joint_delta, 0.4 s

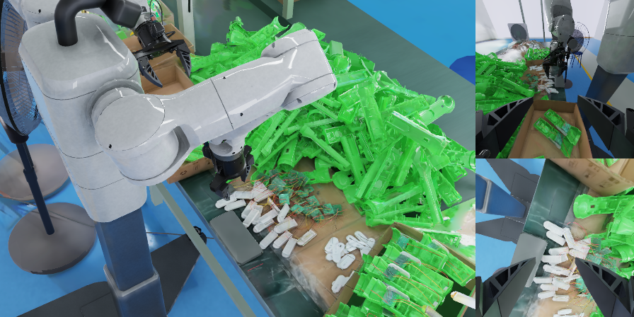R joints 16 -76 -54 -121 69 40 -3, 277 -61 105, 14 4 -99, 92 36 15, 66. L joints 2 3 27 -100 -58 -23 -71, 269 244 261, -1 -90 -43, -100 0 0, 88. Camera -205 -829 1141, 37 59 -71, 85 -53 0

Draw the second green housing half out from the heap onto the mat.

R494434473516283474558499 L500500500500500500500501
